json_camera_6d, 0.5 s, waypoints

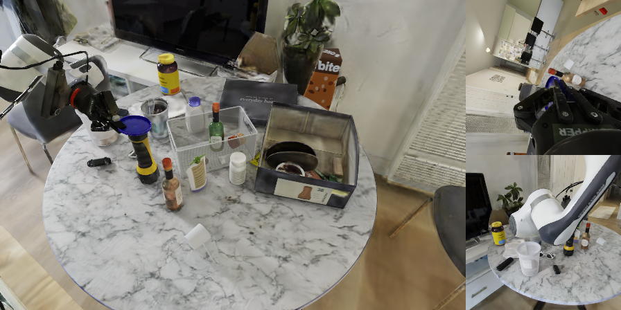R -297 -73 815, 77 59 -25, -43 76 49, 9. Camera 742, 2 -71 -70
{"arm": {"position": [-0.297, -0.073, 0.815], "rotation": [-0.479, 0.267, -0.836, -0.427, 0.762, 0.488], "gripper": 0.009}}

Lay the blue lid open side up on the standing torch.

{"arm": {"position": [-0.298, -0.072, 0.815], "rotation": [-0.480, 0.265, -0.837, -0.427, 0.762, 0.486], "gripper": 0.044}}
